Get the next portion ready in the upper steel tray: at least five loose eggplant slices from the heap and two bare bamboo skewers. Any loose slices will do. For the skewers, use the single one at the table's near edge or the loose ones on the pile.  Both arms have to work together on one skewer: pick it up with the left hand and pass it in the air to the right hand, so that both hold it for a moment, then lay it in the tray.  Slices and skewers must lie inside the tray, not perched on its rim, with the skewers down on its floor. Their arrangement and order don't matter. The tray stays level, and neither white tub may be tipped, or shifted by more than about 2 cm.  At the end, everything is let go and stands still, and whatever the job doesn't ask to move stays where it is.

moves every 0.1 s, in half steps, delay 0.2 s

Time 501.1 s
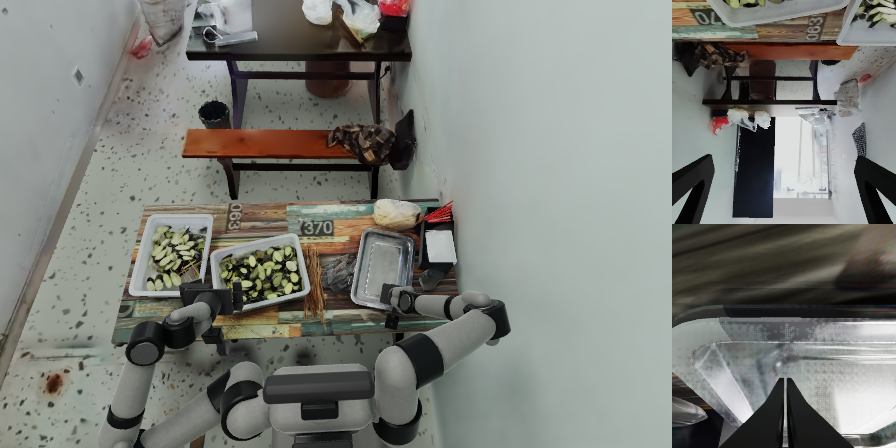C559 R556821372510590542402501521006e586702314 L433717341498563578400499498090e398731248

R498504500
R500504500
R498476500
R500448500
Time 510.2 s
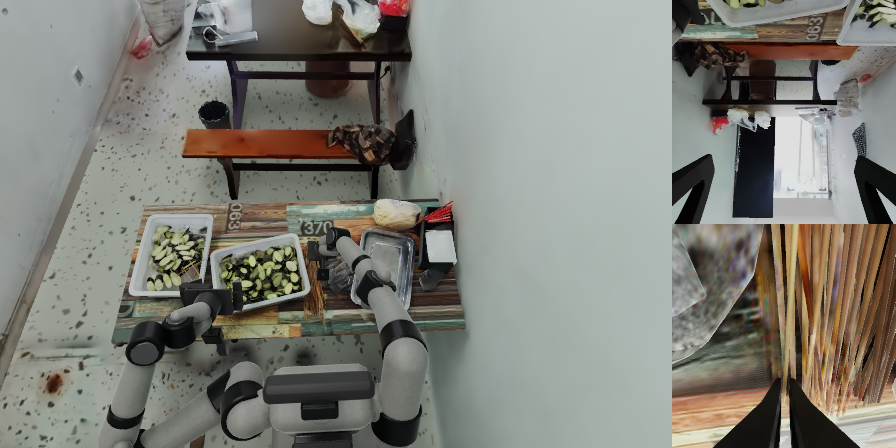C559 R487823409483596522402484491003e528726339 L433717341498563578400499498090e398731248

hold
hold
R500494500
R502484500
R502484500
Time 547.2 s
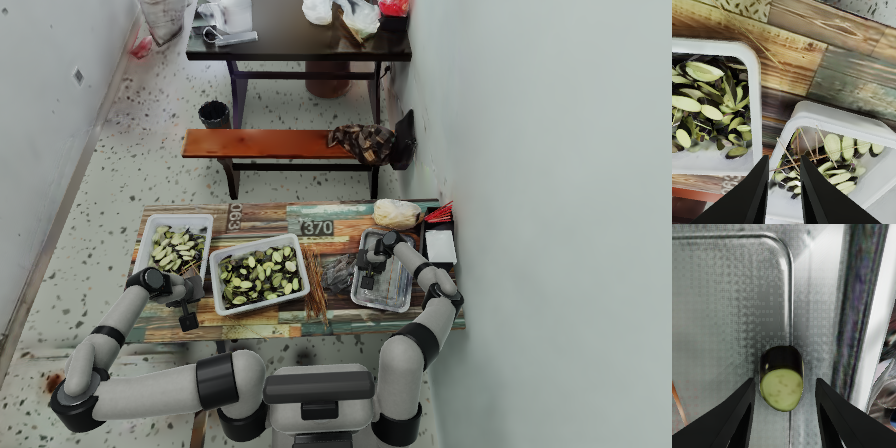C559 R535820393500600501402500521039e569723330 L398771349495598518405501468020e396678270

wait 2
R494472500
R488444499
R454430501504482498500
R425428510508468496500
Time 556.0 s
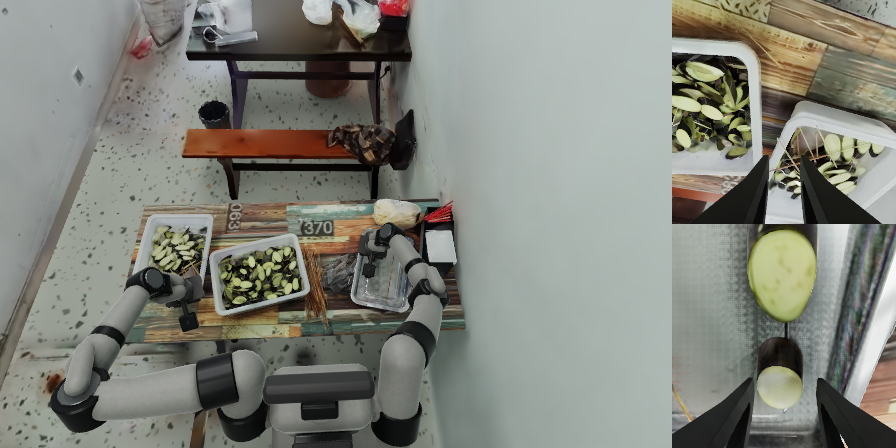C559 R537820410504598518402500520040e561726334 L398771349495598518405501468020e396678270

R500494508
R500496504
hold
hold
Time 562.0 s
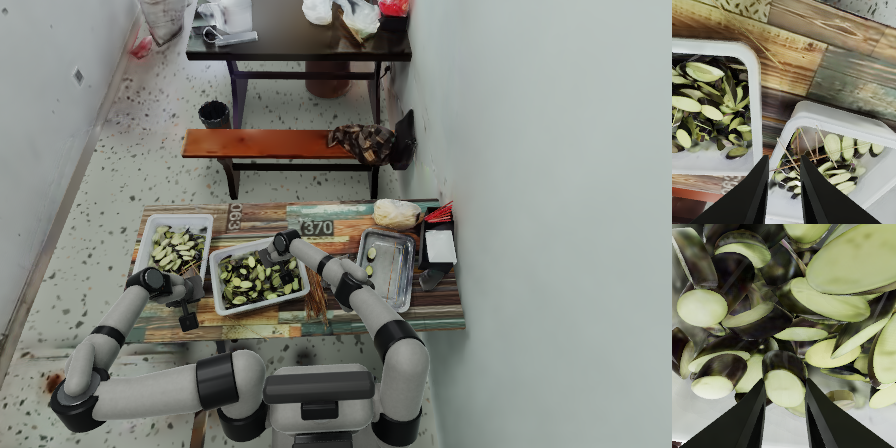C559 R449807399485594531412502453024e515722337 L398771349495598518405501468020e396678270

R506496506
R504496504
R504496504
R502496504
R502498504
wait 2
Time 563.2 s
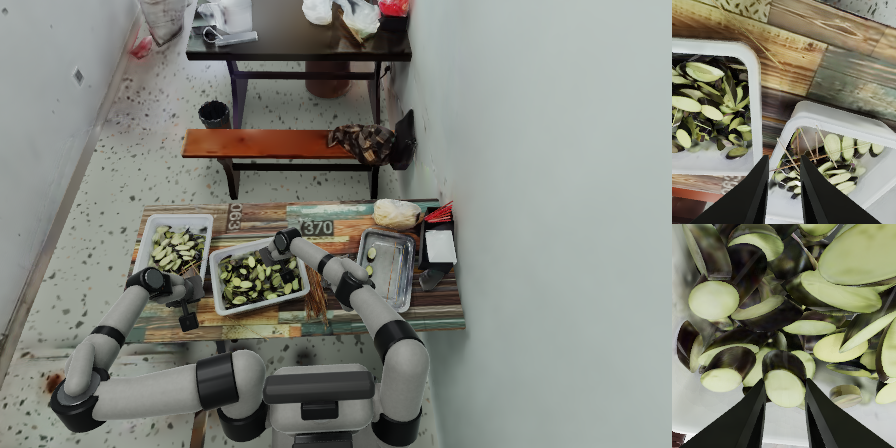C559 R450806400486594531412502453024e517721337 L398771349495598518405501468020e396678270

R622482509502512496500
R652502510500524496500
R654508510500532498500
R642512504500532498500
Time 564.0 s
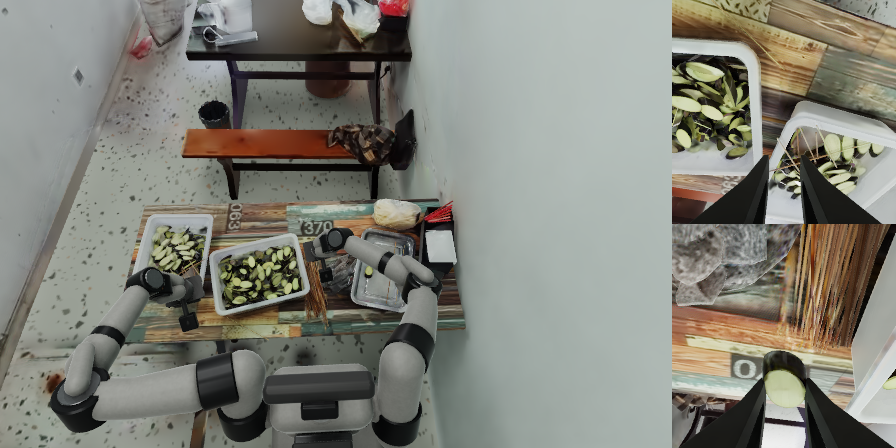C559 R492799402495593535403503478024e558718335 L398771349495598518405501468020e396678270

R635536491498532500500e562484467
R633534491498530500500e554484467
R629530491498530502500
R612524500500530502500
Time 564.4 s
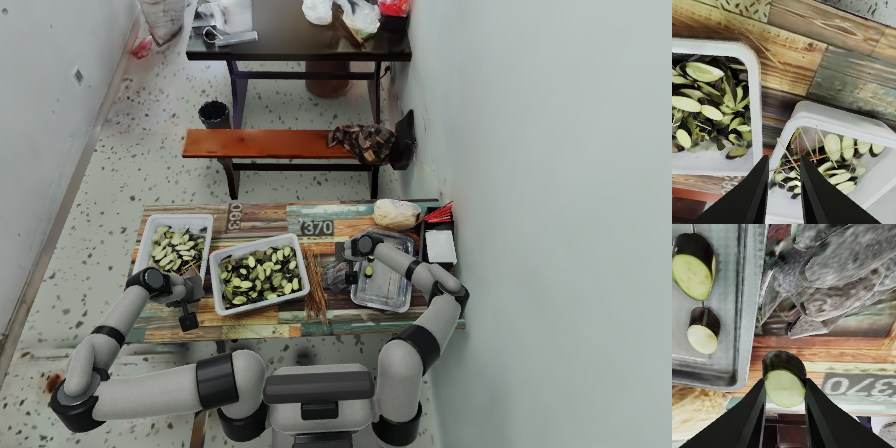C559 R520805402504594535400505500024e571716329 L398771349495598518405501468020e396678270

R600532496498528502500
R567550492498518504500
R540556494500508504500
R518558495
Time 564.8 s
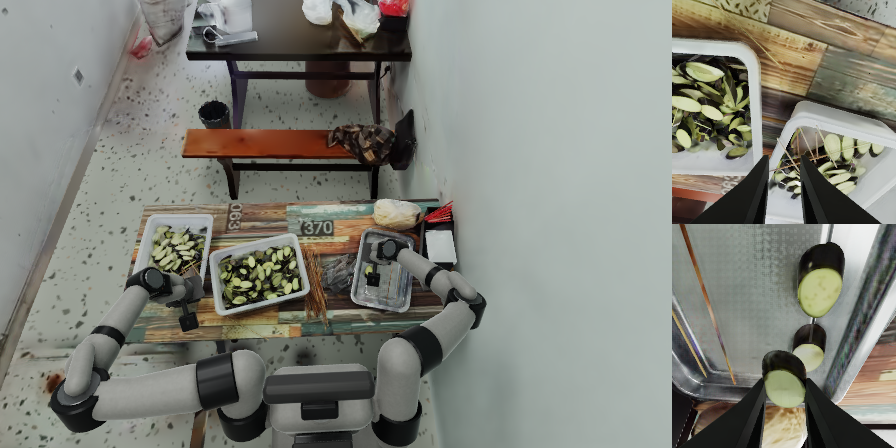C559 R542810402511594534402505519024e579715324 L398771349495598518405501468020e396678270

R506556496
R492534498500500504514
R490514497500500502511
R494504500500500502507
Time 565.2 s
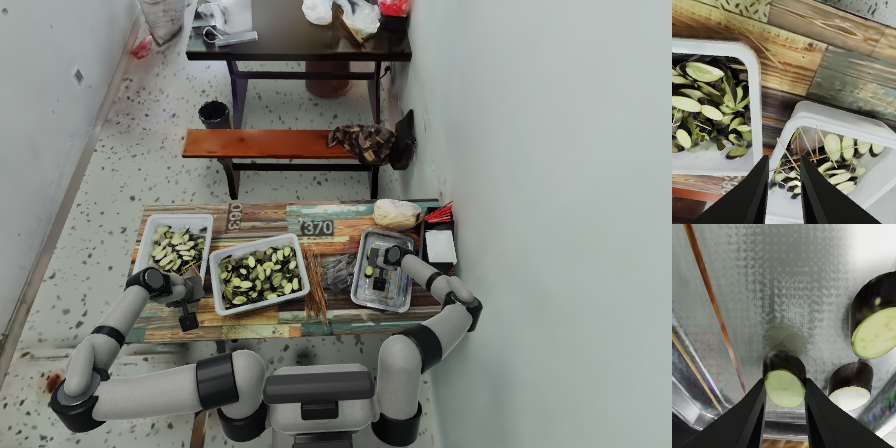C559 R548819401512594533402505521026e578720324 L398771349495598518405501468020e396678270

R496504500
R498504500
R496504500
R496502500
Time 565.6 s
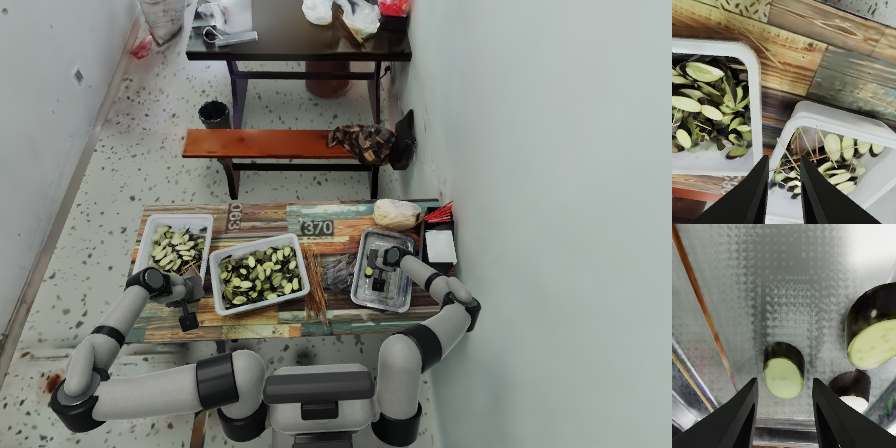C559 R547820401511594533402504521035e578721324 L398771349495598518405501468020e396678270

R498504498
hold
hold
hold
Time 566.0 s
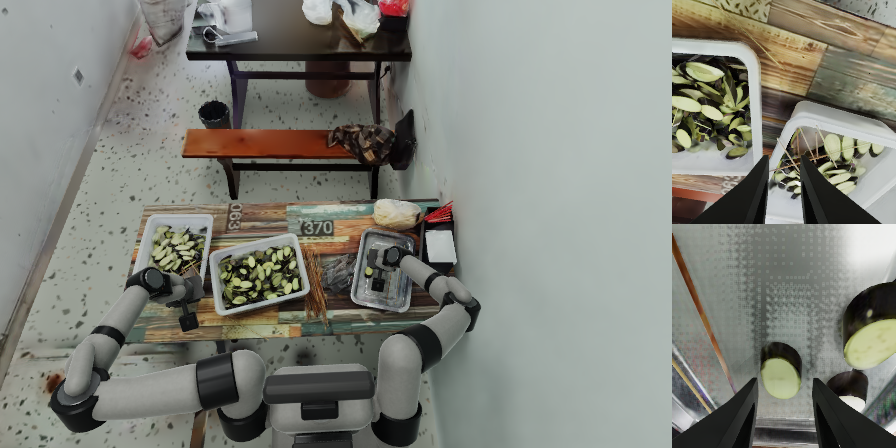C559 R547820401511594533402504521035e577721324 L398771349495598518405501468020e396678270

hold
hold
R500472500 L508510506500488500518
R500446500 L515520511500474500518
R512408493 L525536517498458500510
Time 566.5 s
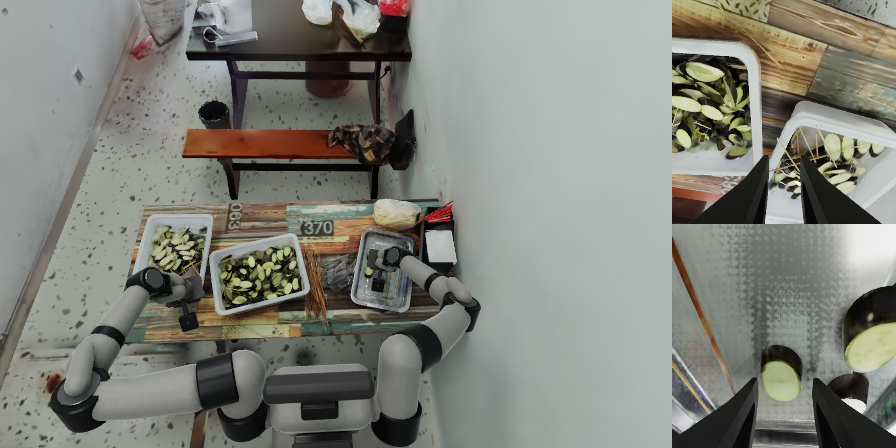C559 R546820401510594533402503521035e578720324 L398771349495598518406501467024e396678271

R533384490498500498500 L535544522498448500500
R570398470488500499500 L541548524498444500500
R593418453482500503500 L541550522498442498500
R605430444482500505500 L541550522498442498500
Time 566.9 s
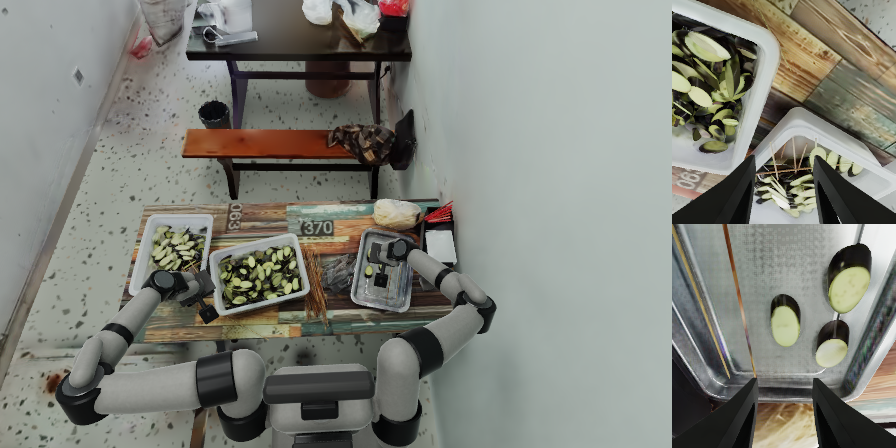C559 R548804399508595531402502520035e583710320 L402778354489598515422501438037e395681274

R601434441482500505500 L541550520498442500500
R593434447484500505500 L545552520498442498500
R591434453484500507500 L547552523498444498500
R574450464488500505500 L547550523496444498500
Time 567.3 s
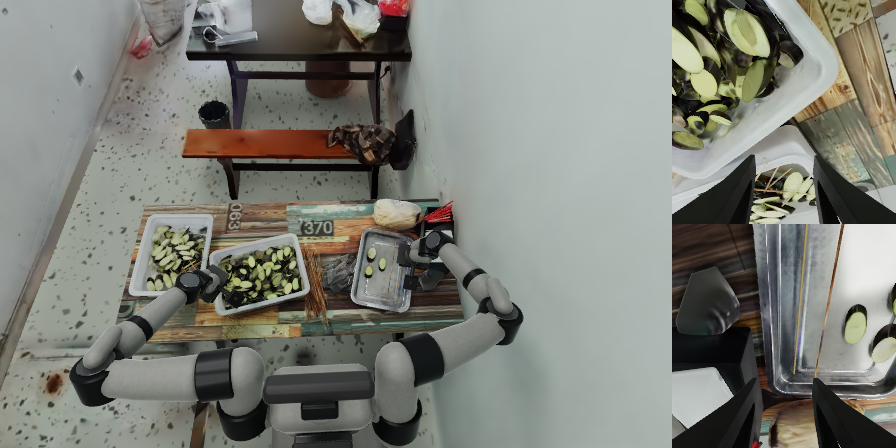C559 R568791387505598517402502519035e590698312 L408787360483598510457502410037e395688282

R553462475492502504500 L547546525496442498500
R521482485 L554536537498460498500
R504490496 L568532546498478498500
R498494500 L568522544498492498500
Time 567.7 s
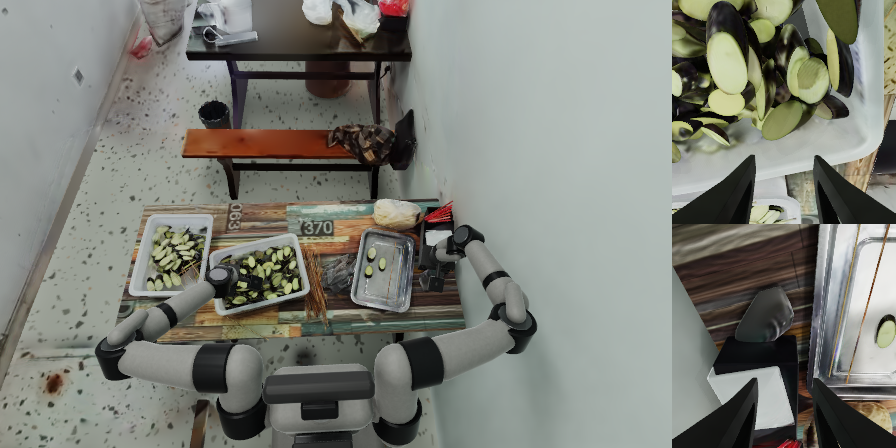C559 R582783380502600509402500520035e592692307 L416796365481598502496501400037e396699295

R496494502 L556512539
R496494502 L527504522
R498494500 L504500508
R498494500
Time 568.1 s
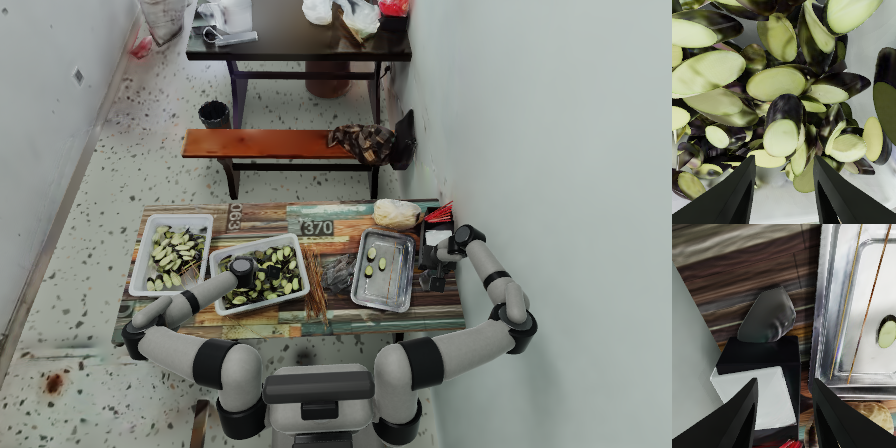C559 R582783380502600509402500520035e592692306 L428800373483598500502500400037e401708305

R496496500 L494500500
L494500500
L494500498
L494500500
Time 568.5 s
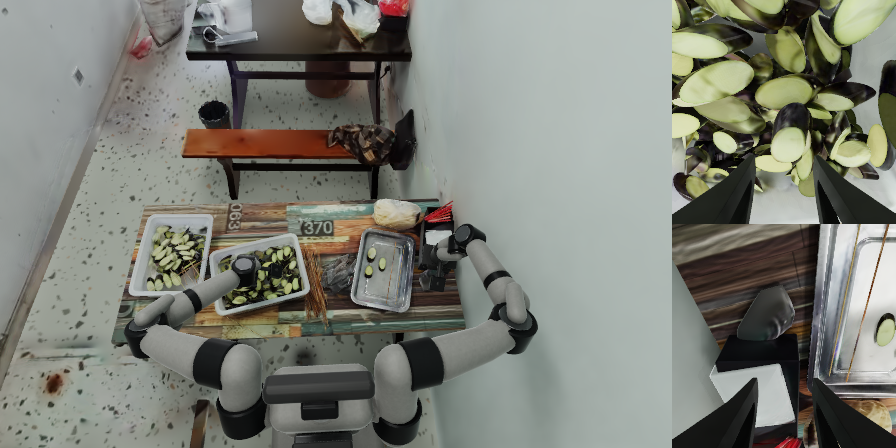C559 R582782380502600509402500520035e592692306 L429800374483599500501501400037e402708306

hold
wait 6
L498516496502504500500
L496530494502506500500
L498526494
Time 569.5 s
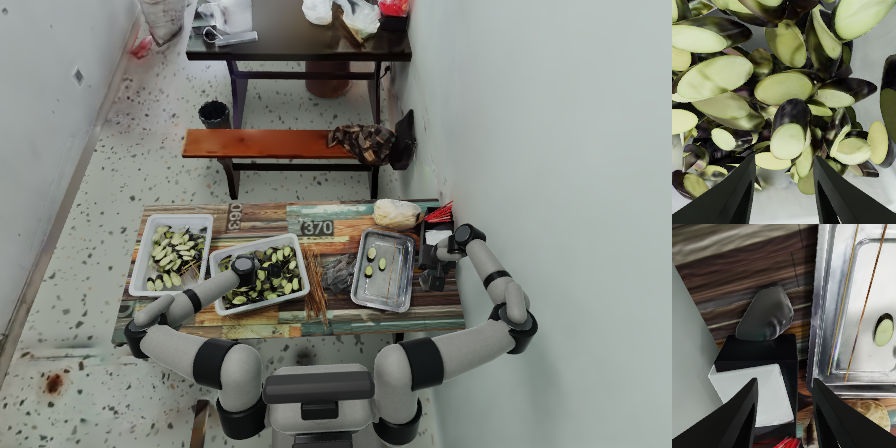C559 R582782380502600509402500519035e592692306 L428800374482598500502501400037e402709305

L502522498
L504522504
L504518502
L512514501
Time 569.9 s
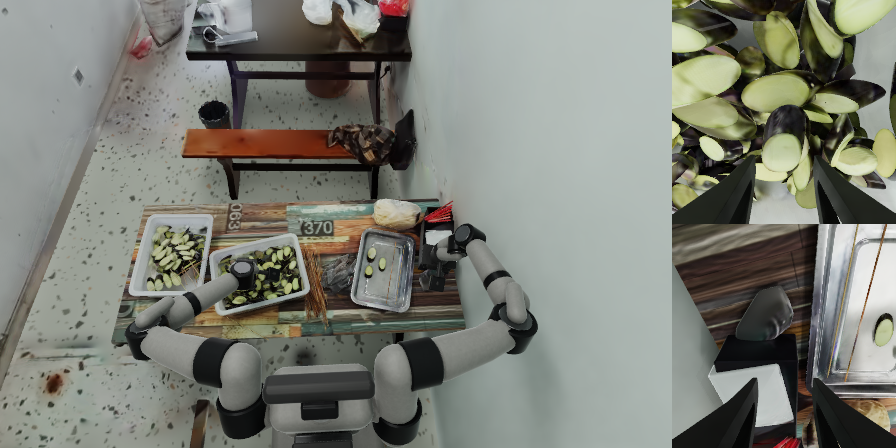C559 R582782380502600509402500519035e592692306 L426805373481598500501501400037e401710305

L512510505
L508508504502504498494
L506504504502504498494
L506500506502502500488
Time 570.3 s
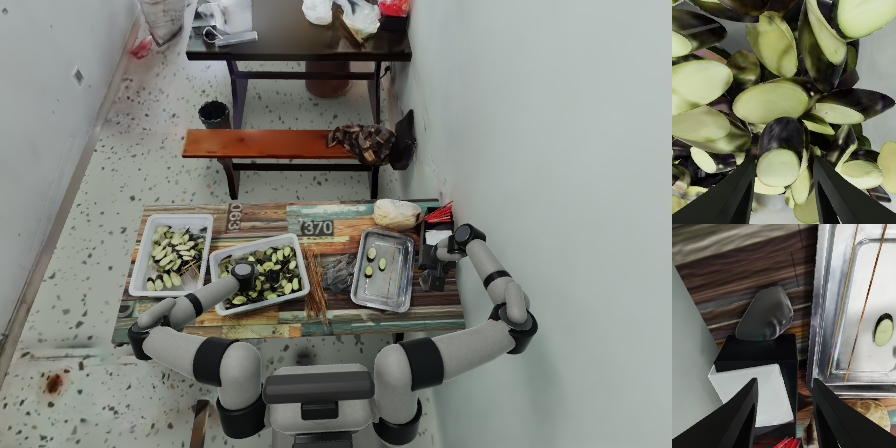C559 R582782380502600509402500519035e592692306 L426808372481598500501500400036e402712305

L506500504502500500488
L508500504502502498488
L508500502500502498488
L506500502500500498494
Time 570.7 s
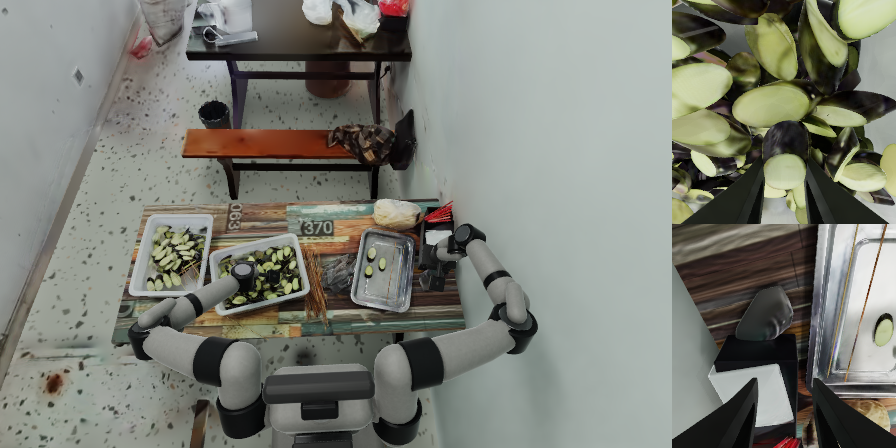C559 R582782380502600509402500519035e592692306 L426808372481598500500500400024e402712305

L504500502500500500494
L502498500500500500494
L500496500500500500504
L500492500
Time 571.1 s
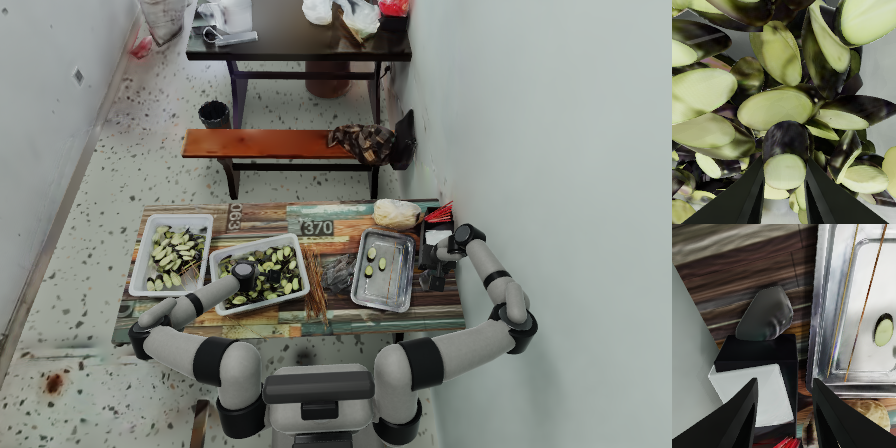C559 R582782380502600509402500519035e592692306 L427808373482598501499501400024e402712305

L500492500
L502486498
L502480498
L498482500
L496490498
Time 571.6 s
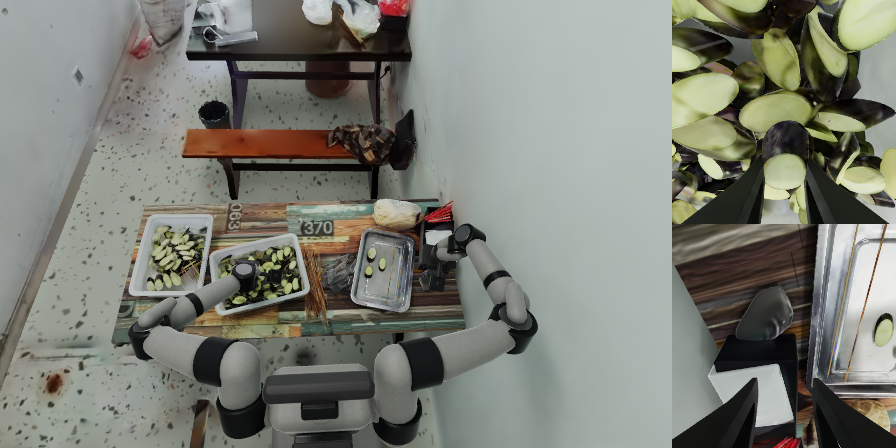C559 R582782380502600509402500519035e592692306 L428807373483598501499501400024e402712305

L498496496
L498496496
L498496496
L498496496
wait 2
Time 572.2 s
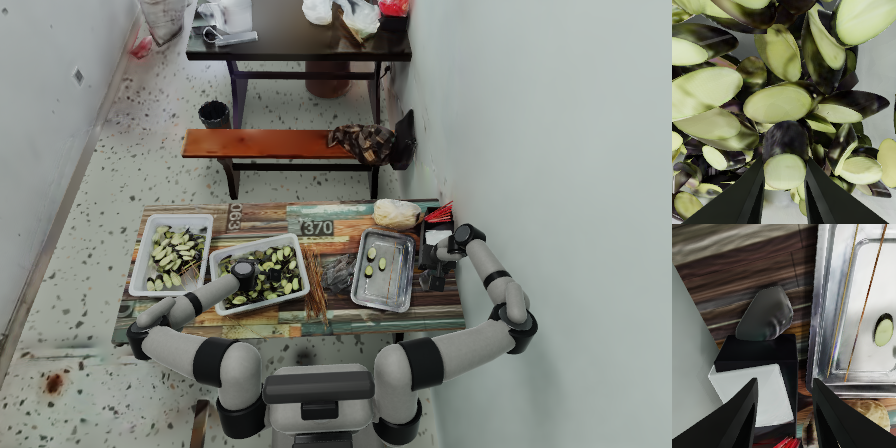C559 R582782380502600509402500519035e592692306 L428806373482598501499501400024e401711305

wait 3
L516484501
L534466502
L580470510
L615482514
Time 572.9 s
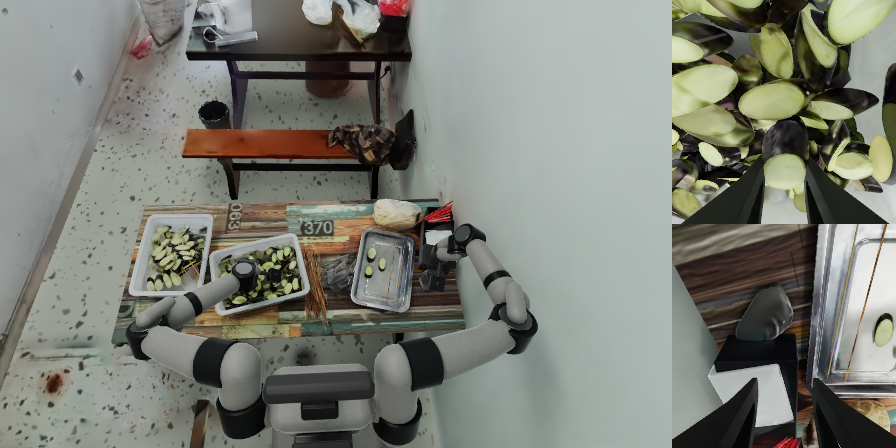C559 R582782380502600509402500519035e592692306 L429804372482598500500500400024e402711306

L648494512500506496500
L647492514500506498500
L633490519504520498500
L623494519504534498500
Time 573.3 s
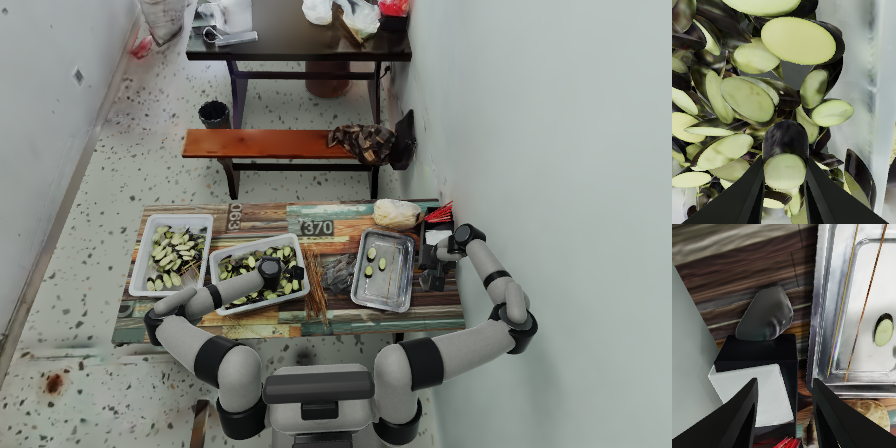C559 R582782380502600509402500519035e592692306 L450800373482598499501499400024e409713314

L613498512502548500500
L605498514502556500500
L607498514502562500500
L605500516502560500500
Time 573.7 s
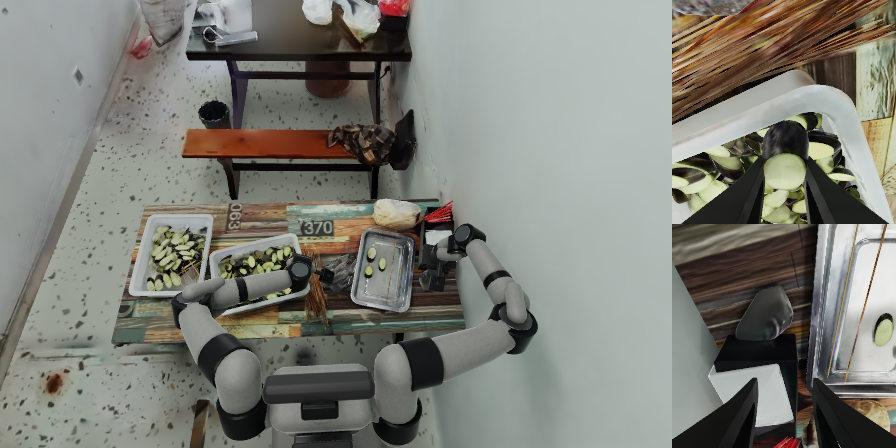C559 R582782380502600509402500519035e592692306 L474800375483598505475500403024e421716323

L606506512500560500500
L608510512502560500500
L606516510502560500500
L608518510502560498500
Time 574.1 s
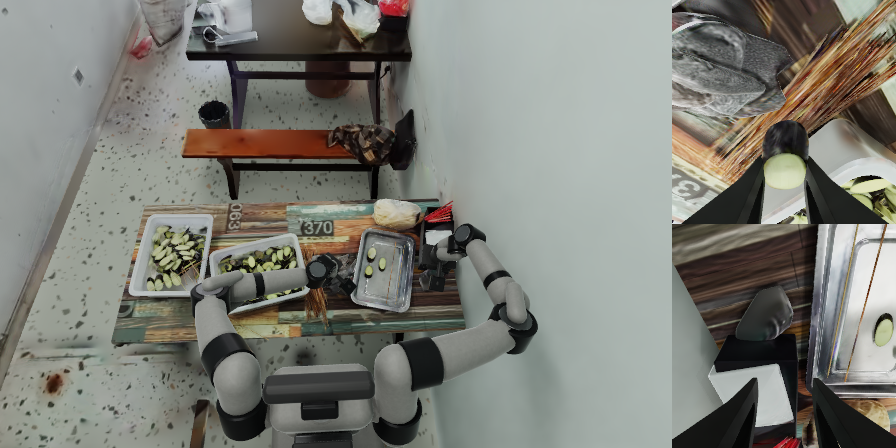C559 R582782380501600509402500519035e592692306 L495801377487598511436500423024e431717328

L610520510502560498500
L612522508500558498500
L616520506500558496500
L618518504500560494500
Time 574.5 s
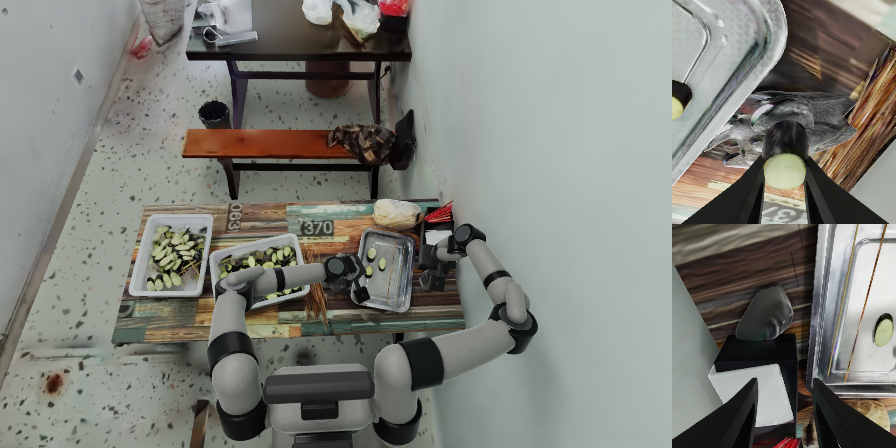C559 R582782380501600509402500519035e592692306 L514805380490598516410498457024e444719332

L604522502498556496500
L592524499498550496500
L568536498498530496500
L552544493498512496500
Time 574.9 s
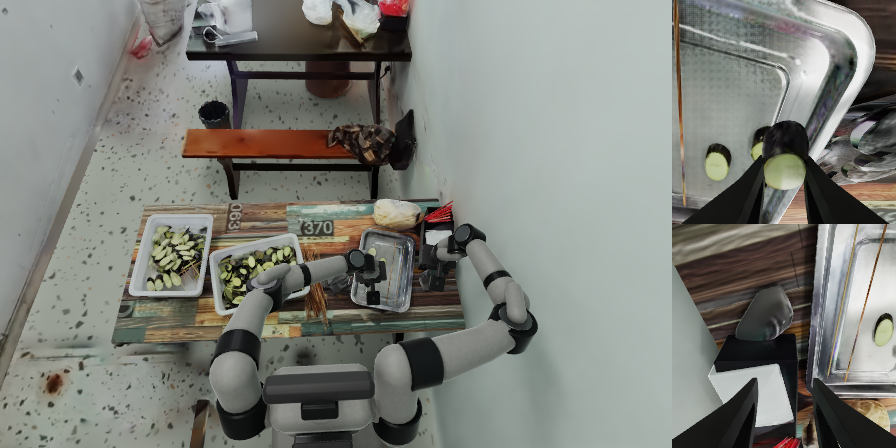C559 R582782380501600509402500519035e592692306 L533809382497598518400498496024e461722334

L533550490
L525550489
L517530491498502496515
L515510491498502496515
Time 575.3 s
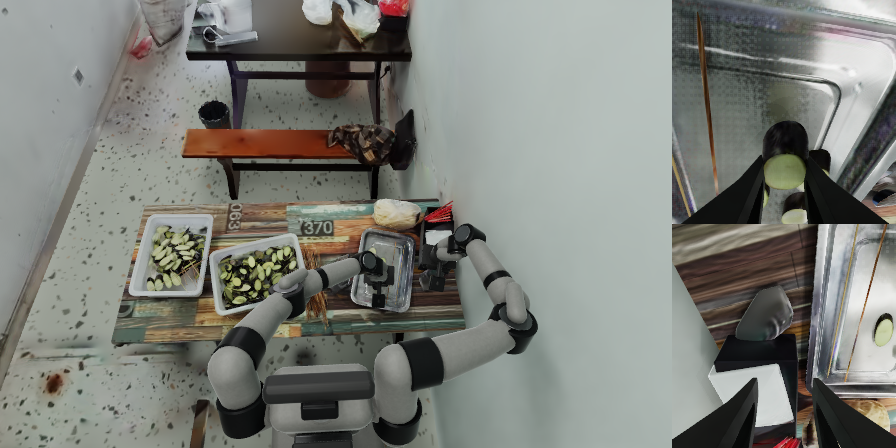C559 R582782380501600509402500519035e592692306 L540818382499598519400498505024e474725332

L512498495498502496511
L510498495
L508500494
L508500496
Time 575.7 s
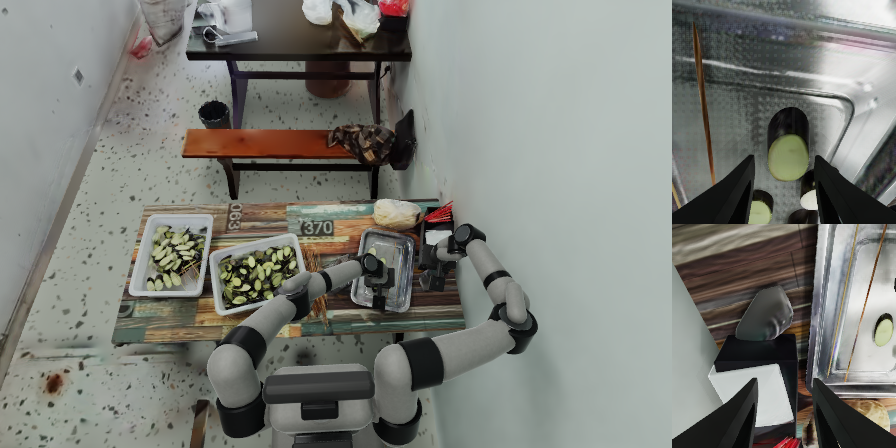C559 R582782380501600509402500519035e592692306 L541820382500598519400499505038e476727331

L506500496
L504500496
hold
hold
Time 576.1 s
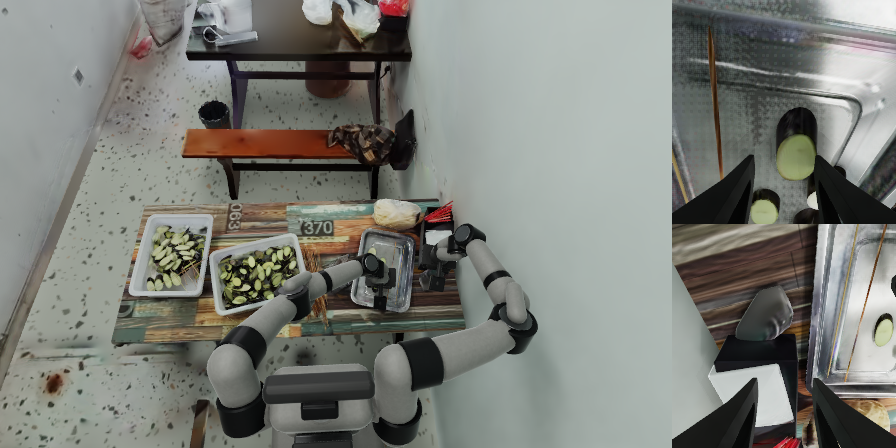C559 R582782380501600509402500519035e592692306 L542820382501598518400500506038e476726331

hold
L494472500
L486442499
L433428508504492504500
L383436514504482506500
L343462513502478508500
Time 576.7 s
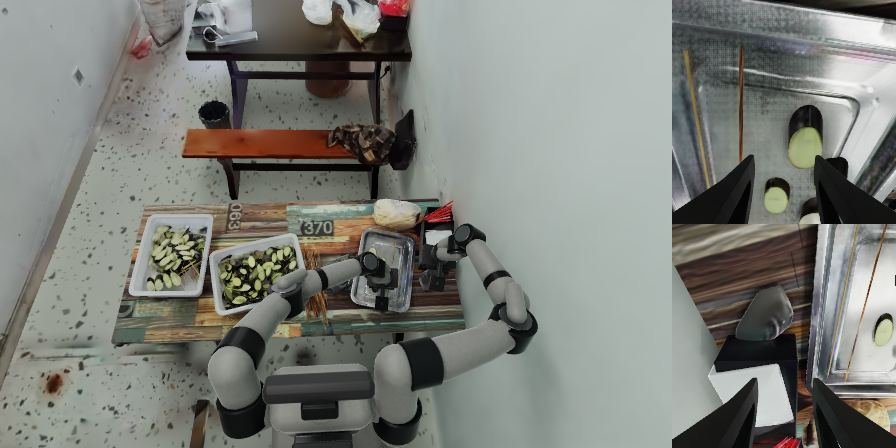C559 R582782380501600509402500519035e592692306 L543813378505599516400503507038e469724332

L333474515504476508500
L337476505502476506500
L346472504502476504500
L345474506502476504500
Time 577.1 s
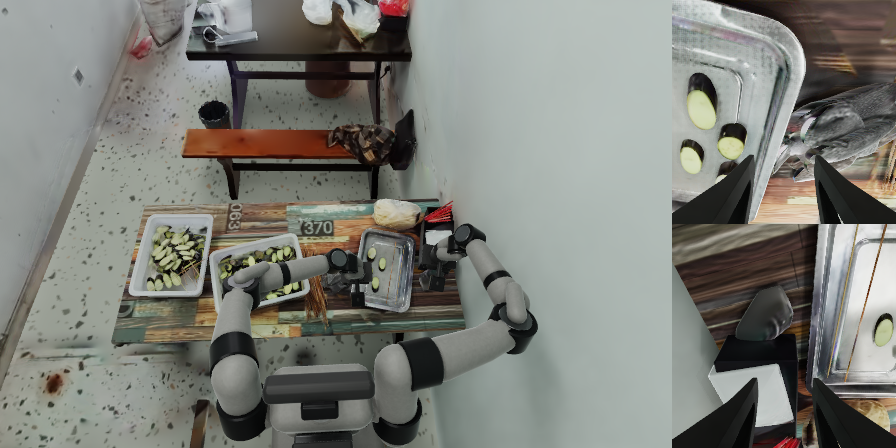C559 R582782380501600509402500519035e592692306 L517804378501599517400502494038e444717333

L348478502502478504500
L350486500502478502500
L350492500502478502500
L354496498500478502500
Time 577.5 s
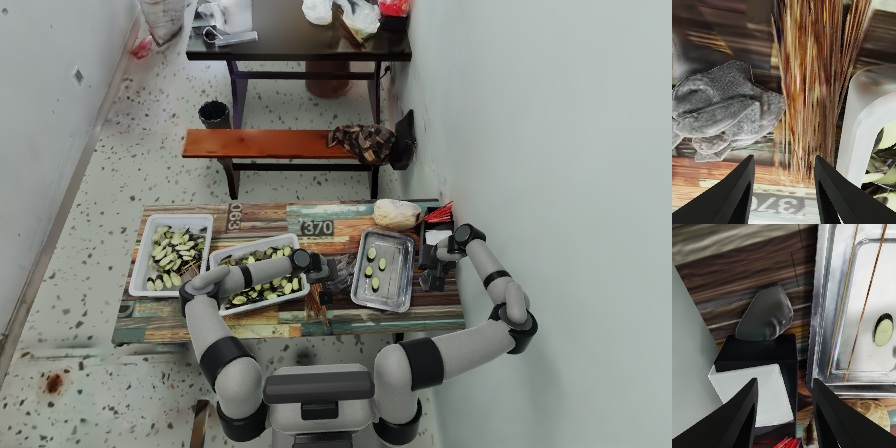C559 R582782380501600509402500519035e592692306 L488800378497598517402501479038e423708325

L360498496500482502500
L374498495500490502500
L380500495
L380502499
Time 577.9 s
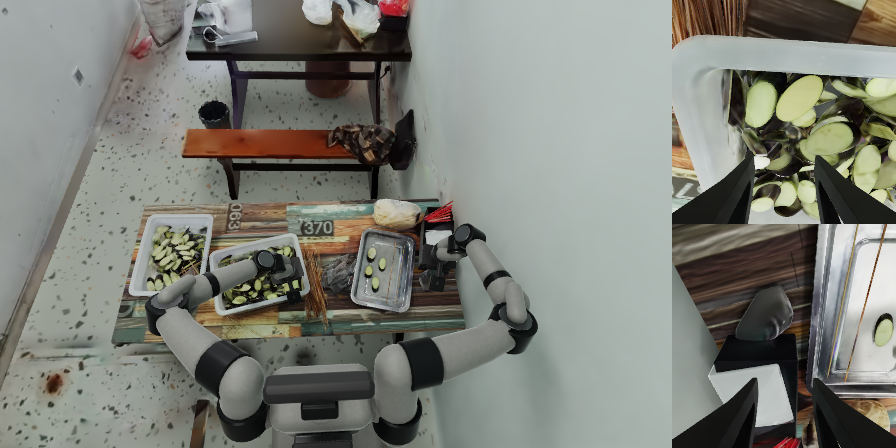C559 R582782380501600509402500519035e592692306 L460800377495599516406500467038e411702315

L374502501
L376502499
L380500499
L402502499
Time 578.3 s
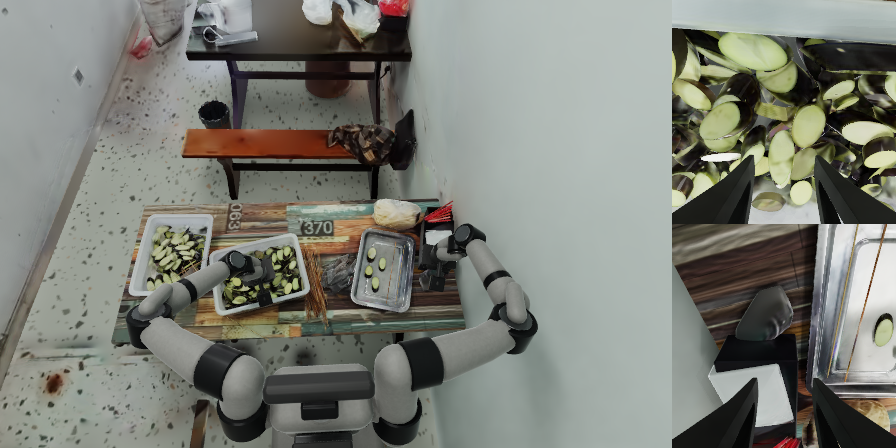C559 R582782380501600509402500519035e592692306 L438801376494599516406500467038e405699308

L422506496
L462504498
L488500499
hold
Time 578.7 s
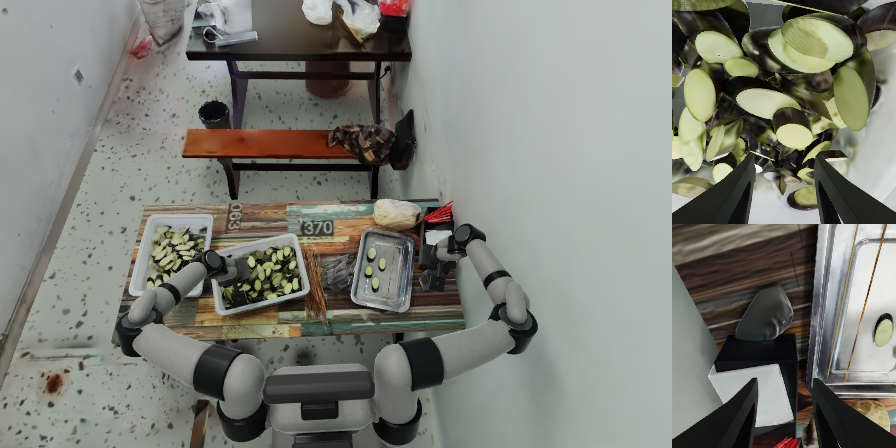C559 R582782380501600509402500519035e592692306 L420802376493598516406499466038e402697304

hold
L500514496
L500528492502502498500
L501524490
L498522494
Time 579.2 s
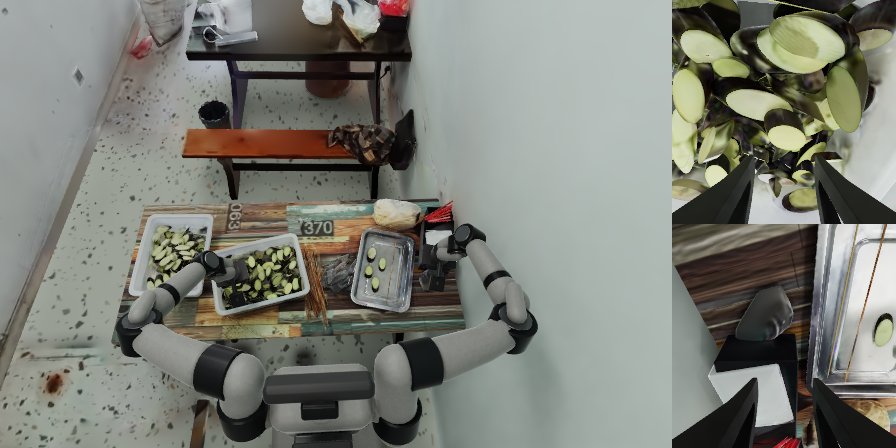C559 R582782380501600509402500519035e592692306 L419803375494598517406500466038e402698304

L498520502
L498518500
L500514502
L500510504
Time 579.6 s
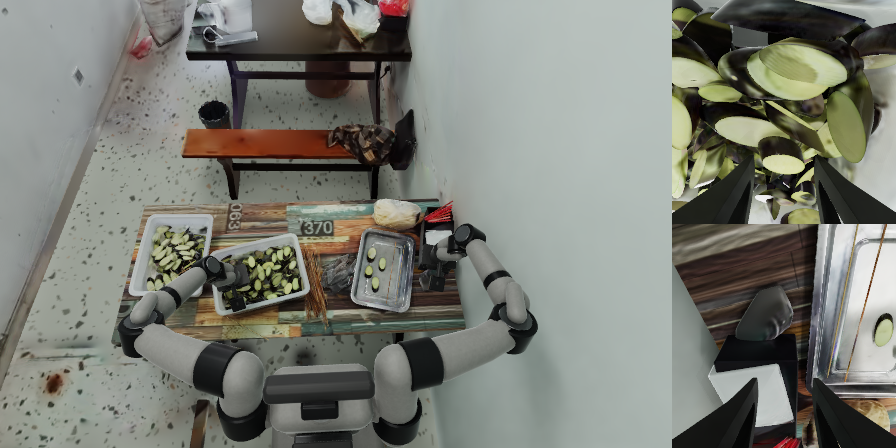C559 R582782380501600509402500519035e592692306 L419807374495598517406500467038e402700304

L498508504500498500494
L498504502500498500494
L498502502500500500488
L496502500500500502488
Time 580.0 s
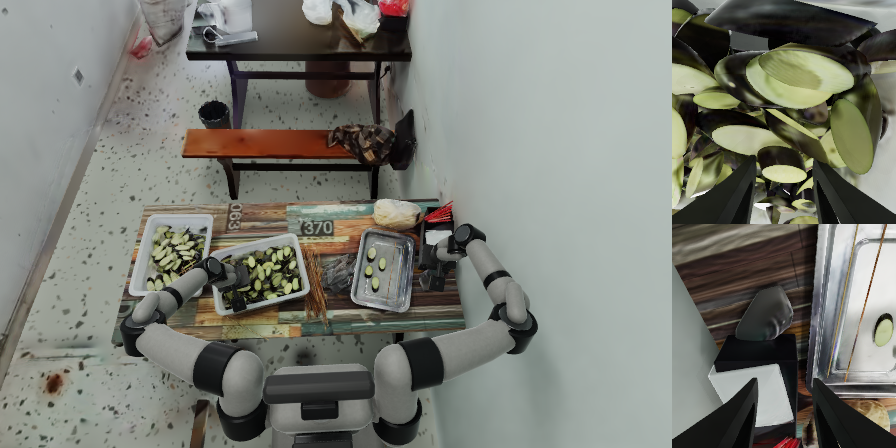C559 R582782380501600509402500519035e592692306 L419809374495598517406501466034e402701305

L496502500500498502488
L496502500500498502494
L496500500500500502494
L496498500500500502494
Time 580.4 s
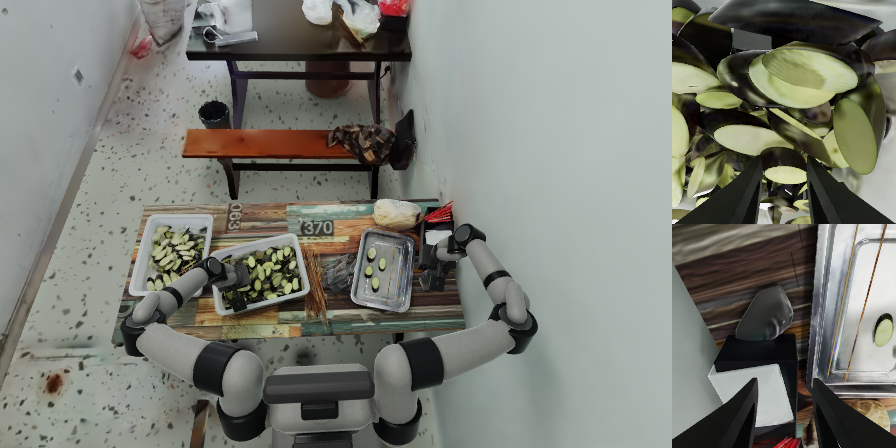C559 R582782380501600509402500519035e592692306 L419809374495598517406501466028e402702305

L498496500500500500504
L498494500
L500490502
L502484502
L500480500
L500482500
L498488502
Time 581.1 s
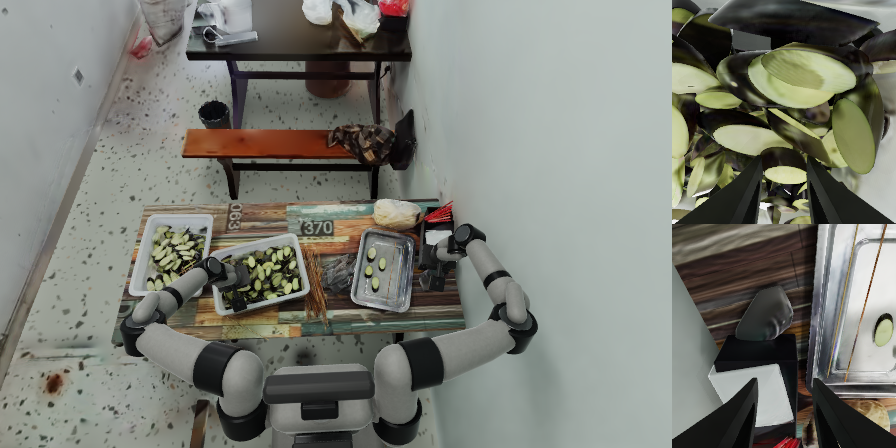C559 R582782380501600509402500519035e592692306 L419809374495598517406501466028e402701305

L502492500
L502492500
L502492502
L500494502
L500496500
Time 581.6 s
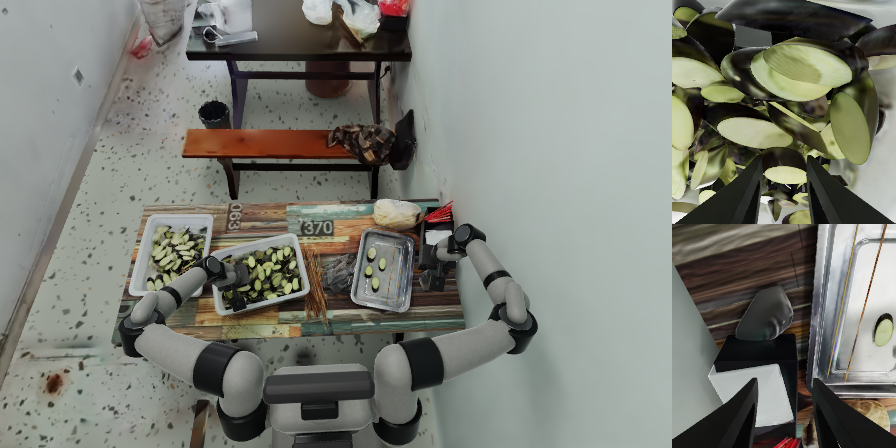C559 R582782380501600509402500519035e592692306 L419807374495598517406501466028e402700304

hold
hold
hold
hold
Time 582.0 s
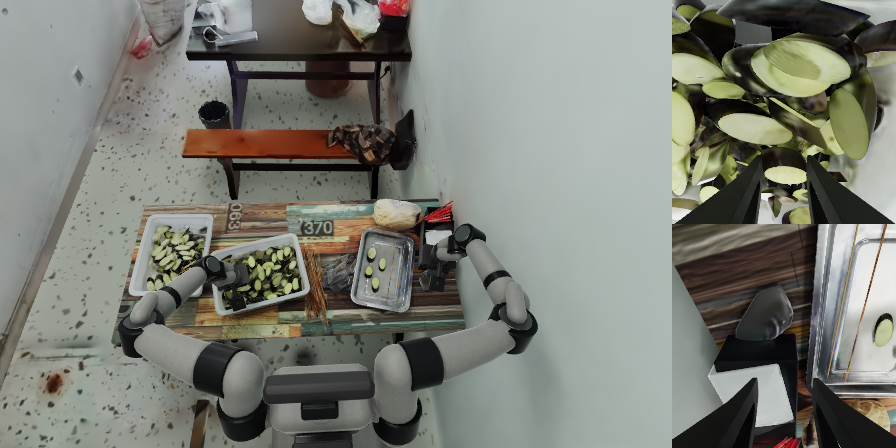C559 R582782380501600509402500519035e592692306 L419807374495598517406501466028e402700304

hold
L518482501
L534466500
L578468506
L606482506
L632492501
L642492502
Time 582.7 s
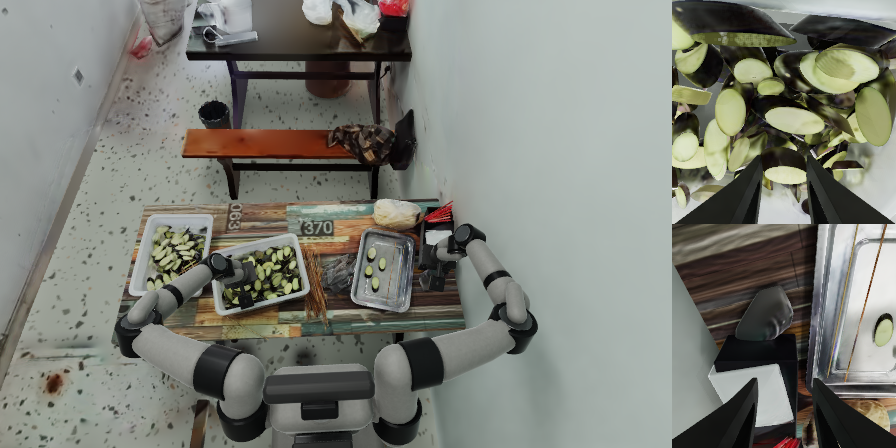C559 R582782380501600509402500519035e592692306 L429801374494598517406500465028e403698304

L638490504
L636490503
L640496502500510500500
L642500500500520498500
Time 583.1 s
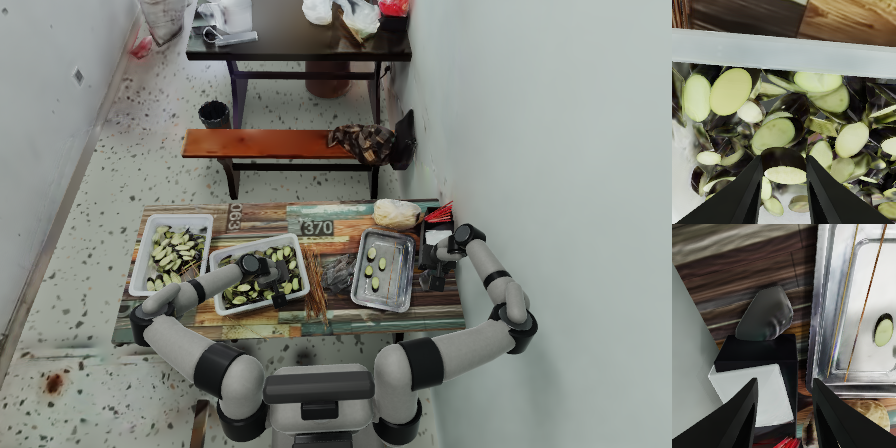C559 R582782380501600509402500519035e592692306 L455799374494598517406500465027e408701311

L644502500500524496500
L640506502500524498500
L636516503502522500500
L638524500500524498500
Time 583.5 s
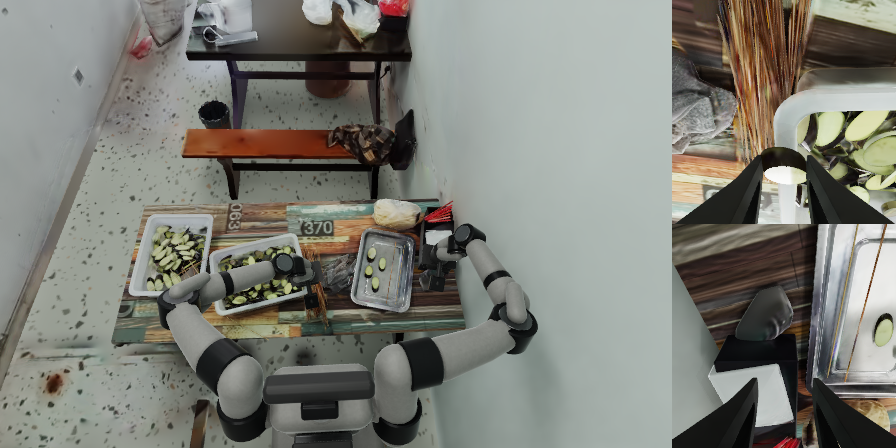C559 R582782380501600509402500519035e592692306 L482799375496598517402500478027e418707321

L640532496498524498500
L638532500500522498500
L628534497500522498500
L618536494500522498500
